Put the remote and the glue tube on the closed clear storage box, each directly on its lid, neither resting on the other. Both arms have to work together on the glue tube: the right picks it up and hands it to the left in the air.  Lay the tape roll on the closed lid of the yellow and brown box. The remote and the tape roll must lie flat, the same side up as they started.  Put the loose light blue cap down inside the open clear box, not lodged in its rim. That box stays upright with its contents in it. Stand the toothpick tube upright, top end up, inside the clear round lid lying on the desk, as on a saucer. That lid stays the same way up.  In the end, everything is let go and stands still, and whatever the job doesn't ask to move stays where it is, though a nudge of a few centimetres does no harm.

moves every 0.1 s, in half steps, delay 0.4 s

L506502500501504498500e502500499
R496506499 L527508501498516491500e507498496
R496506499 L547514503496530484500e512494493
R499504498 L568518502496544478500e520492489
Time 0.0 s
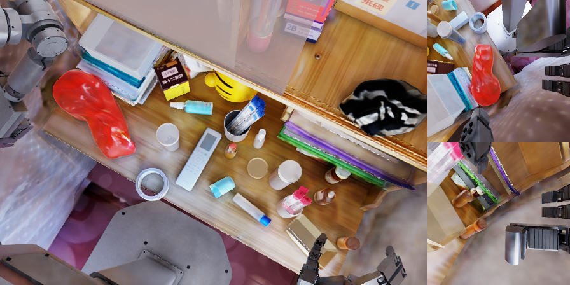C575 R577721243542539582410531531124e534720157 L380718329525583549460555427129e379615322

L588520496495558474500e523488486
L604520484492572471500e528486483
L612516471490582470500e531484478
L618512456490590470500e532482474
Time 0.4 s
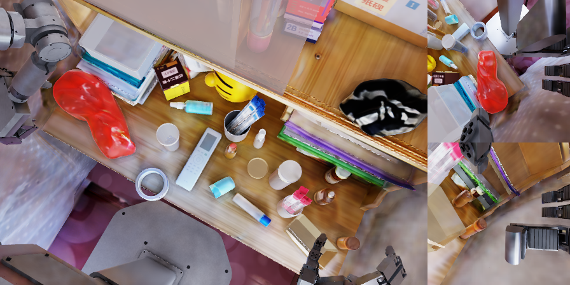C575 R577721243542539582410531531124e534720157 L387720329540581542453558433129e381614321

L614510441489596472500e535484472
L607506424488600476500e535486470
L594504410489602480500e535488470
L574502407490600485500e533490470
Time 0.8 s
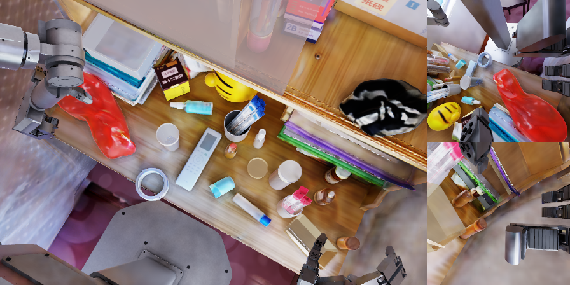C575 R577721243542539582410531531124e534720157 L409724324571571502435566462129e387611316

L558502404491596489500e531490469
L542502410494588492500e529492471
L527502420496578493500e524494475
L516502434495564495500e518494480
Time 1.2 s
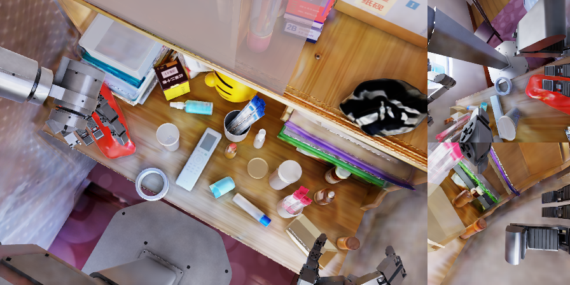C575 R577721243542539582410531531124e534720157 L432726304553555436437577514129e394607310

L510500451497546497500e513496485
L506500471499526498500e509498490
L506500487498508499500e505500497
L505500495
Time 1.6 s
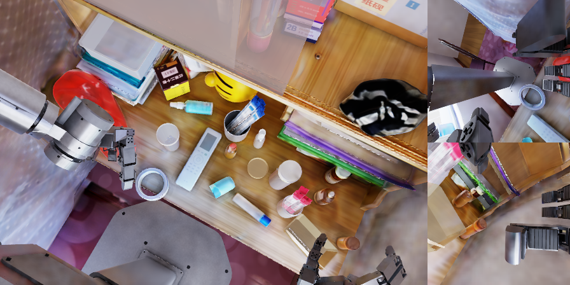C575 R577721243542539582410531531124e534720157 L437726288513551415456580541129e399606305

L505500497
L503500497
L503500497
hold
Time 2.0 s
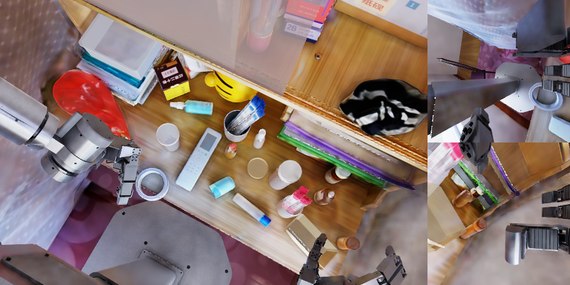C575 R577721243542539582410531531124e534720157 L438726283498550414464580548129e400605303

L500502500502504501500e500500500
L494508507504512501500e501504502
L486516513506524502500e500510506
L481522517508538502500e501516511
L476528520511548505500e502522515
L476532525513556506500e504528516
L480534528515564504500e503530518
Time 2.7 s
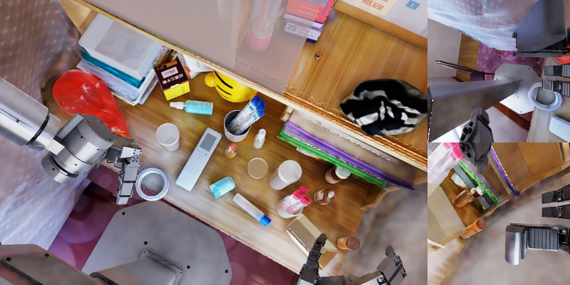C575 R577721243542539582410531531124e534720157 L437727284492552415467579551129e401606303

L486536529516568502500e503532518
L494534529516572502500e503534518
L501532525518574501500e503536518
L511530520519572499500e503538518
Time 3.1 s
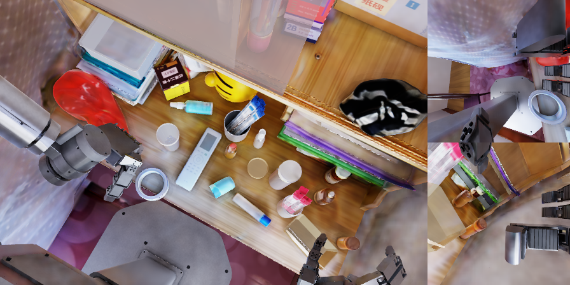C575 R577721243542539582410531531124e534720157 L432734289459558430488573567129e401611306

L519526514519570497500e502538515
L527522508518568495500e500536515
L531518500517562492500e499532512
L535512493515556490500e499530510
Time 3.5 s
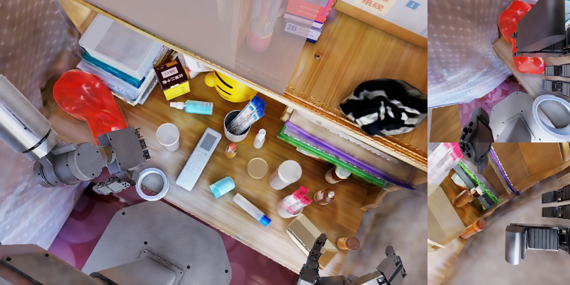C575 R577721243542539582410531531124e534720157 L431741296429564470526563573129e402618310

L534508489513548491500e499526510
L529506487510538493500e498522508
L522502489508528494500e499516504
L512500493504516495500e499508502
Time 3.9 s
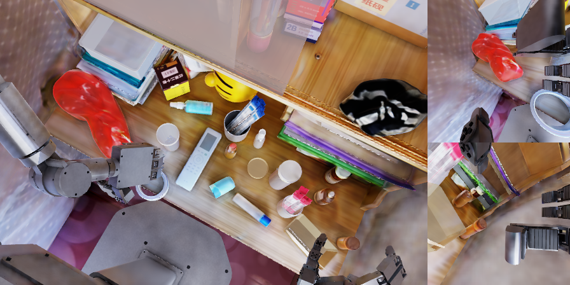C575 R577721243542539582410531531124e534720157 L436745298428567517562551559129e402625313

L505500495501506498500e500504500
hold
hold
hold
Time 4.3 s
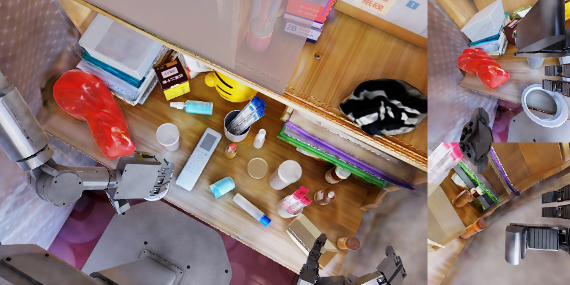C575 R577721243542539582410531531124e534720157 L442746295439569540579544543129e402629314

hold
L508510500503494488493
L514520502506490477493
L508516500505492483500
L509516498505492483500e515542490
L514522502506488477500e519558485
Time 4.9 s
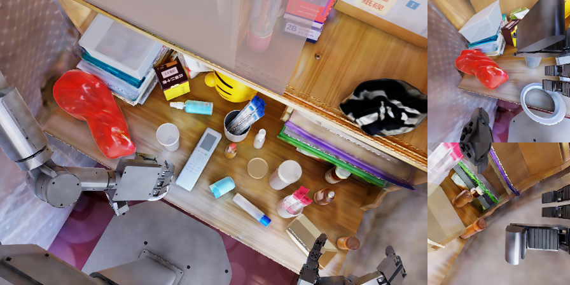C575 R577721243542539582410531531124e534720157 L443747296441570541580540545120e402632315

L511516499504494485500
L506516493502490486500
L509520490502482478500
L505518491500488484500
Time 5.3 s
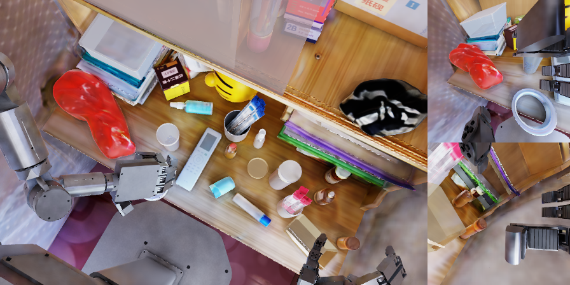C575 R577721243542539582410531531124e534720157 L445751296450577539581525553121e402645315

L503516490499490487500e513538477
L507518491500486484500e514546471
L507516491502486484500
L505516489500486485500
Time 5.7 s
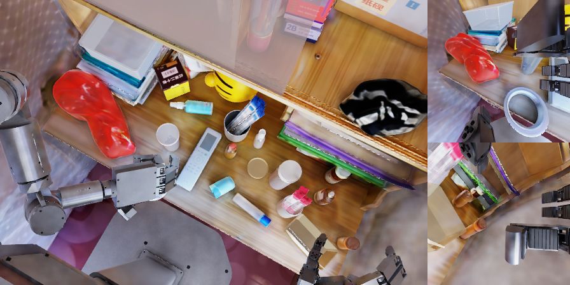C575 R577721243542539582410531531124e534720157 L446754294456582536579516559121e403656313

L505516491498486485500
L505514491497486487500
L504510493497490489500
L504510495496490491500
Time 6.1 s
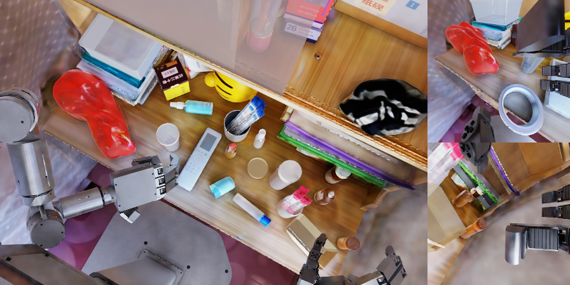C575 R577721243542539582410531531124e534720157 L447758293462587533574507567121e404666309

L504510495498490491500
L504508495498492491500
L504508495498492491500
L503508497500492494500
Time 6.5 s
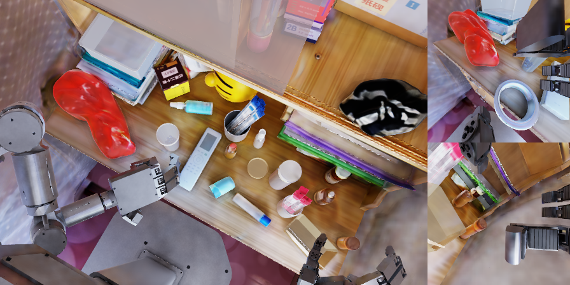C575 R577721243542539582410531531124e534720157 L448760291468591528568502573121e403674305

L501506496500492494500
L501504496499496496500
L501506496
L500504500
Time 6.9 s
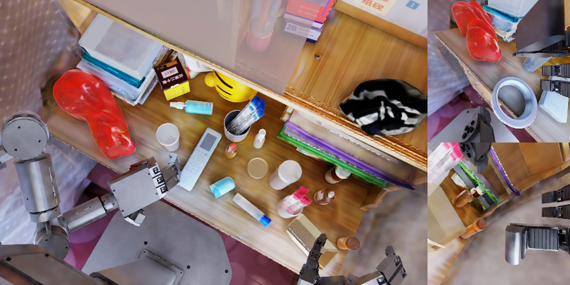C575 R577721243542539582410531531124e534720157 L449762291472593524563498578121e402679303

L500504500501498498500
L500506500
L501506498
L500504500
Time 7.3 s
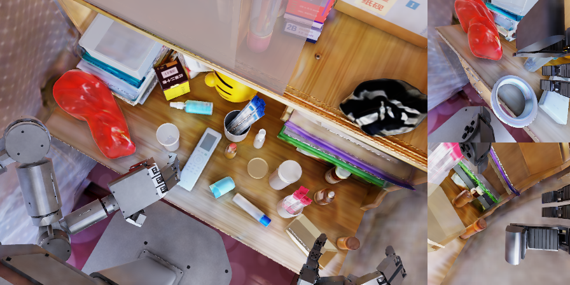C575 R577721243542539582410531531124e534720157 L449763290474594524560497580121e402682301

L500504500
L500504500
L500504500498498499500
L501504498
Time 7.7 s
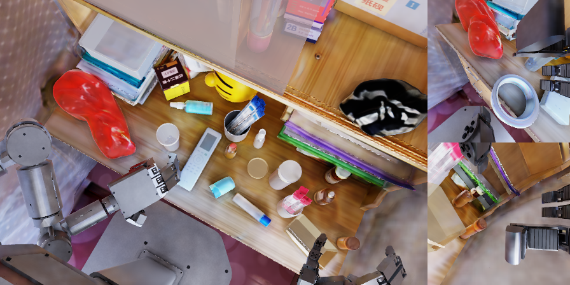C575 R577721243542539582410531531124e534720157 L449764290474594524560496580121e402683300

L501504498
L500506500
L500504500
hold
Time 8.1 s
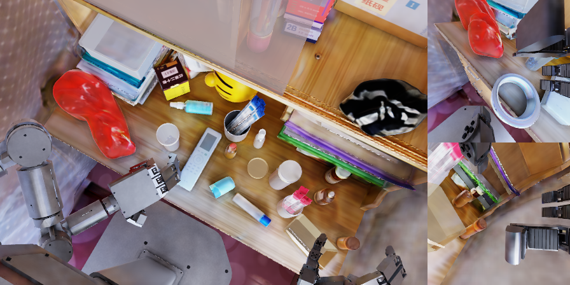C575 R577721243542539582410531531124e534720157 L449765290474594523559497580121e402684300

hold
hold
hold
L500500500501500498462
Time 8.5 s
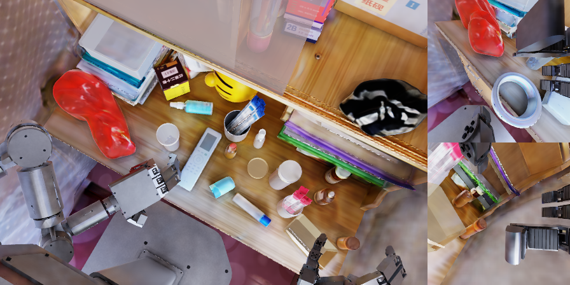C575 R577721243542539582410531531124e534720157 L449766290474594523559497581121e401684300

L500500500501500498462
L500500500500500500505
L500500500500500500505
hold
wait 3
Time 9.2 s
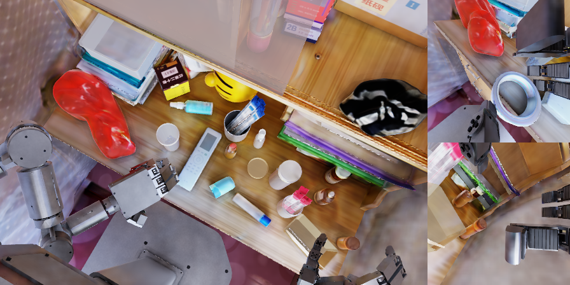C575 R577721243542539582410531531124e534720157 L449766290475594523559496581084e401684300

hold
L508494502501502498500e503494503
L526478510502510494500e509474511
L545458517503522490500e519448522
L559440521503530490500e525422528
L562428524504536493500e527404528
L554422523507538496500e527390522
L539422523510538501500e526382511
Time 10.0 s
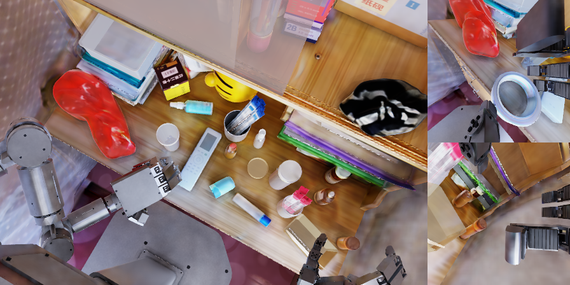C575 R577721243542539582410531531124e534720157 L455762292481595525565493576085e403677302

L524426525513538506500e520378503
L506432531514534510500e512382495
L493442531513526512500e508392486
L487454530513520514500e505412483
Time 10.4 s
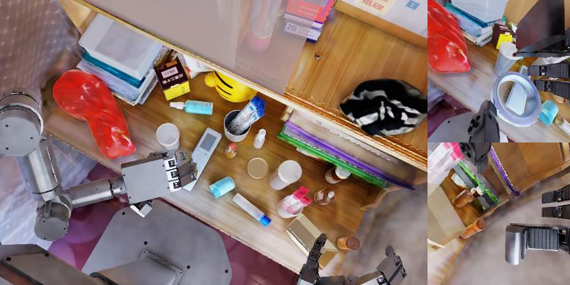C575 R577721243542539582410531531124e534720157 L466746296491594532583489555085e408656306

L487464525509514511500e500432484
L489480516507506506500e499462489
L496492507e499486496
hold
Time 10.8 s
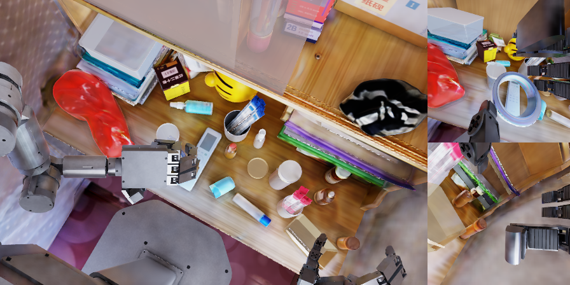C575 R577721243542539582410531531124e534720157 L465734301491591541593494535085e411635305

hold
hold
hold
L508500508498498499500e496500507
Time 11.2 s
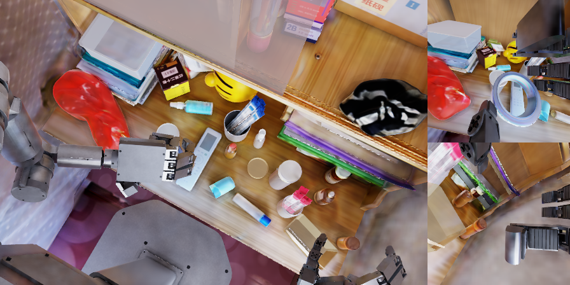C575 R577721243542539582410531531124e534720157 L464731304489589544595495532085e411628304

L523500536493490494500e484506520
L540502573489482489500e471518537
L543504612487474488500e456526552
L530508645489470489500e446532558
L504514671493466490500e441540556
L475522676495468495500e438542549
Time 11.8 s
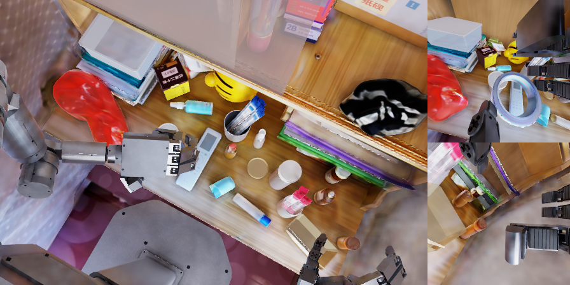C575 R577721243542539582410531531124e534720157 L467732309490591540593494537085e408629306

L454524664496472499500e442538542
L449522631499478502500e454530531
L463516579499486502500e472520517
L484508527e490508506
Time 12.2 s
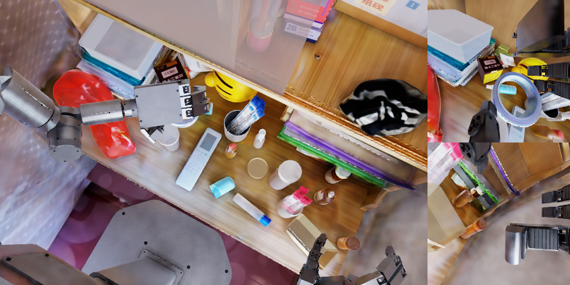C575 R577721243542539582410531531124e534720157 L471733342489594531581490558085e397636317

L497502503
hold
hold
hold
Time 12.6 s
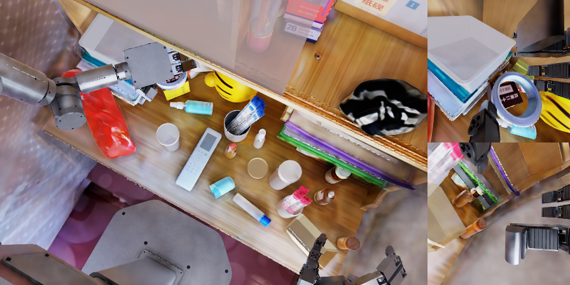C575 R577721243542539582410531531124e534720157 L462737366484595528572491569085e389641323

L501504504499498502500
L502510509501496504500
L500510508500496506500
L500510506498496506500
L500508506
L499508504499498502500
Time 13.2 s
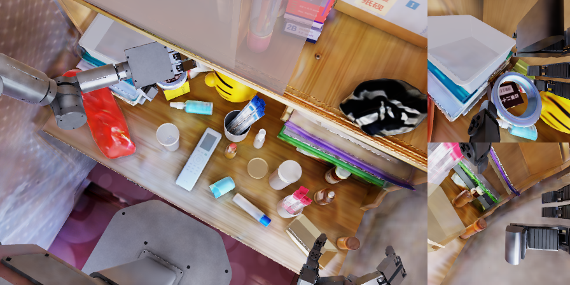C575 R577721243542539582410531531124e534720157 L463738366483595528571492570085e389642323

L501508504
L501508504499498502500
L499508504
L499506502499498502500
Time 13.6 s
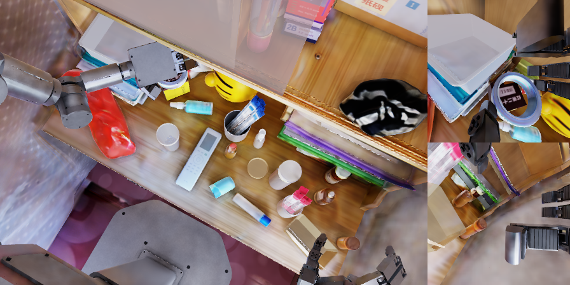C575 R577721243542539582410531531124e534720157 L463740367480594526570495571085e391642322

L499504502
L500504500
L500506500
L500506500
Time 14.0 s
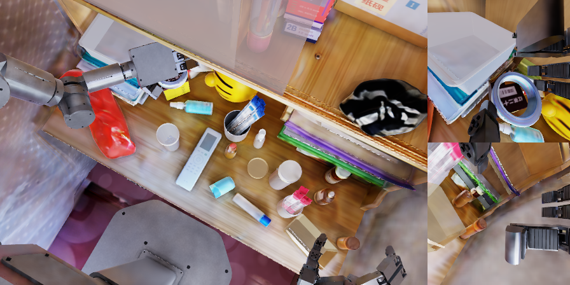C575 R577721243542539582410531531124e534720157 L463742368478594526569496573085e391644322

L500504500
L499504502
L499504502
L500506500
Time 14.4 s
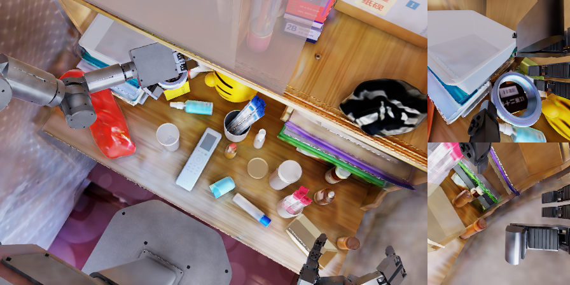C575 R577721243542539582410531531124e534720157 L463743368478594525568497573085e391644322

L500506500501500502500
L500504500
L502504501
L500504500
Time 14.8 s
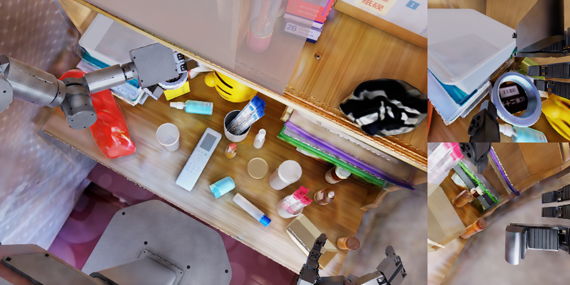C575 R577721243542539582410531531124e534720157 L463744369478594526568496573085e392645322

L500504500
hold
hold
hold
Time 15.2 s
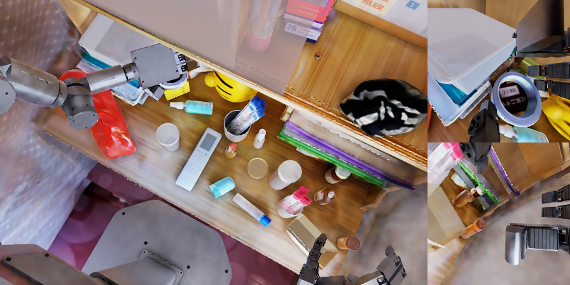C575 R577721243542539582410531531124e534720157 L463744369477594526568496573085e392646322

hold
L500500500500500500532
L498500499500500500532
L500500500500500500510
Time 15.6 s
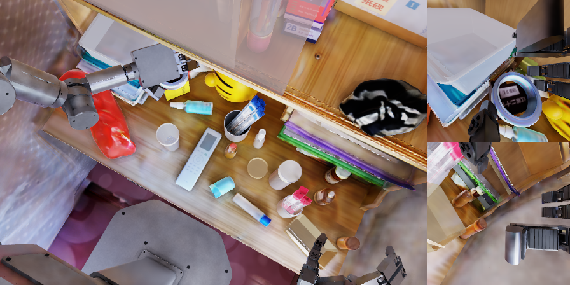C575 R577721243542539582410531531124e534720157 L463744369477594527569496573085e392646322

hold
hold
hold
hold
hold
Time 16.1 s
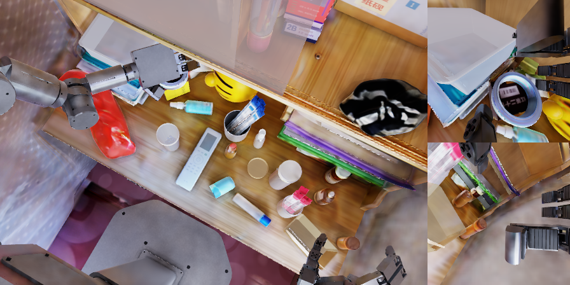C575 R577721243542539582410531531124e534720157 L463744369477594526569496573108e393645321

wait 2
L523490469499512502500e510486494
L569468387497542510500e533450478
L590454299500574521500e557414454
L554462256507592533500e567396432
L488484270512592545500e563400418
L436504328516576546500e547420422
L438508410514546531500e527452447
L475502472507516512500e510482478
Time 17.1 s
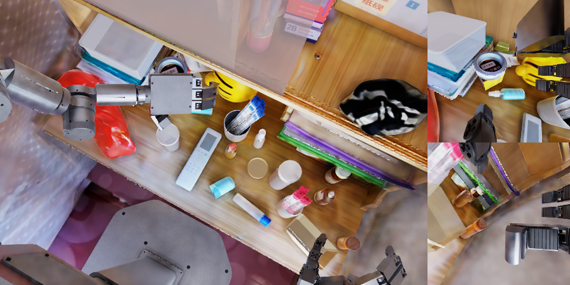C575 R577721243542539582410531531124e534720157 L477738331478590538594510532108e401632313

L497500497
hold
hold
hold
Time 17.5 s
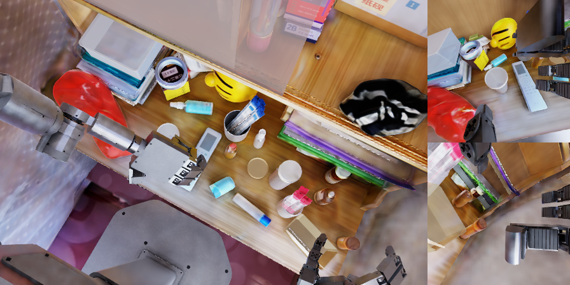C575 R577721243542539582410531531124e534720157 L466740306474580554595532498109e409620301

L507506496501504496500e498510506
L525518484499512487500e494534523
L543532473498520479500e486566542
L550544470501524473500e477592552
L542554476504524470500e469610552
L526562482506522471500e463618544
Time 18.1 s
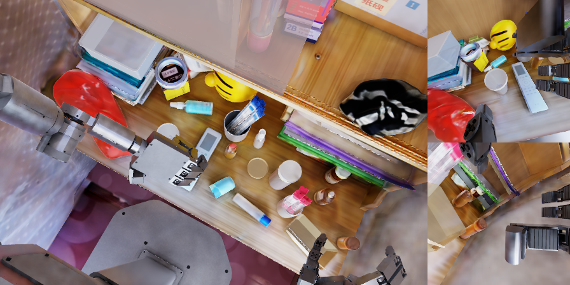C575 R577721243542539582410531531124e534720157 L468740306478581555595529496109e409622303

L508566488509518476500e460614530
L494558492509512482500e464590517
L491540493505508491500e477556508
L495518496e491522502
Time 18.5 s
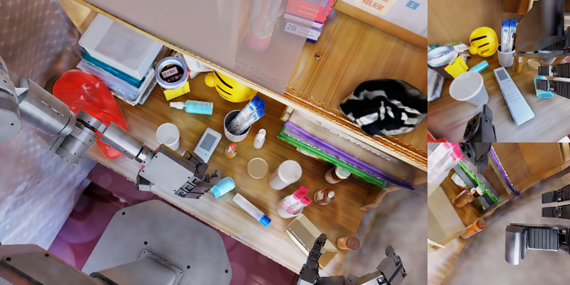C575 R577721243542539582410531531124e534720157 L479751300509580559597507476109e403643313

hold
hold
hold
hold
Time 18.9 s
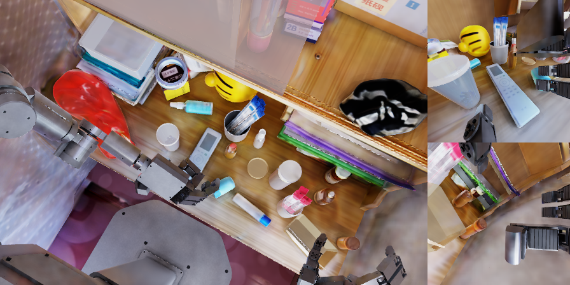C575 R577721243542539582410531531124e534720157 L478760299520576561595500470109e398658316

L505506504501500496465
L509514505504502495465
L507514504501504496508
L505512504
L507512506503502497500
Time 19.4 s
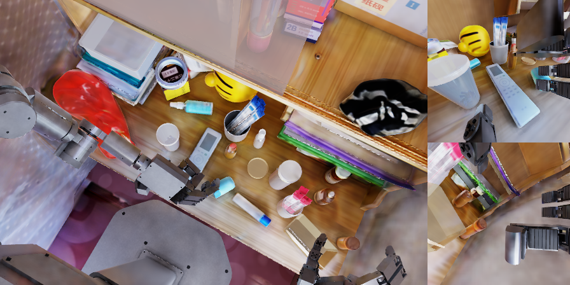C575 R577721243542539582410531531124e534720157 L478760299520576562595499470088e398659316

L507512504
L506512502501502498500
L503508503
L503508503501502498500
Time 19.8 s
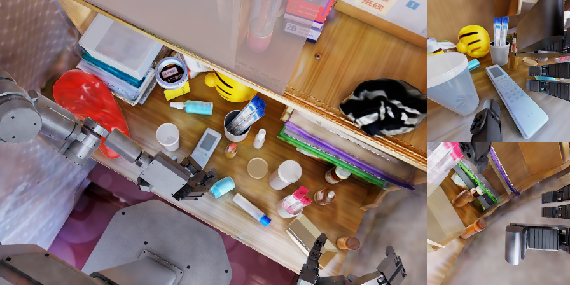C575 R577721243542539582410531531124e534720157 L480763301523574563595497469072e397663315

L505508504
L503506503
L503506503501502498500
L503506503
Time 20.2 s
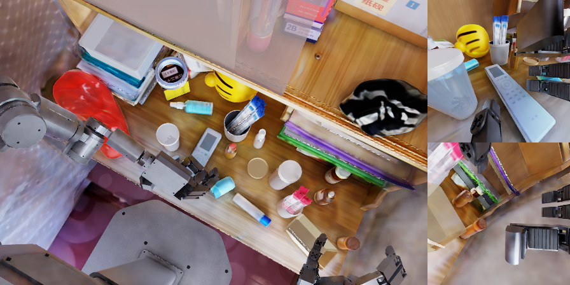C575 R577721243542539582410531531124e534720157 L481765303526573563594495467072e397667313

L501504502
L501502502
L501504502
L501504502
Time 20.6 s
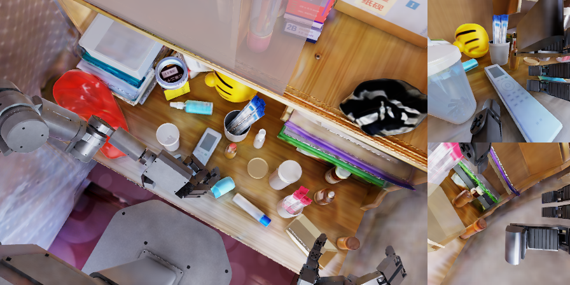C575 R577721243542539582410531531124e534720157 L482766303527573563594494467073e397669312

L501502502
L501502502
L501504502
L501504502
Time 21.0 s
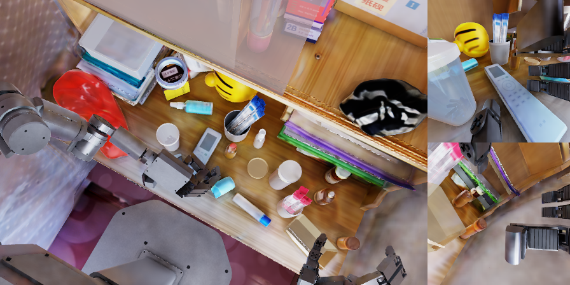C575 R577721243542539582410531531124e534720157 L482767304527573563594494466073e397671312

L501504502
hold
L501502502
L501504502
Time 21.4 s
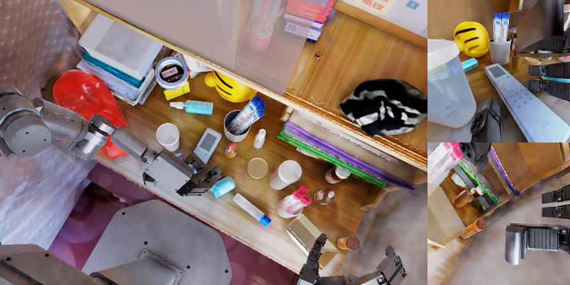C575 R577721243542539582410531531124e534720157 L482767305527573563594494466073e397672311

L501504502
hold
hold
hold
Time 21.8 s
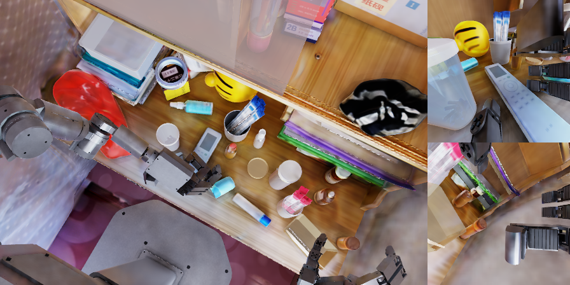C575 R577721243542539582410531531124e534720157 L483768305527573563594494466073e397673311

hold
L500500500501500498470
L500500500501500498470
L500500500500500500508
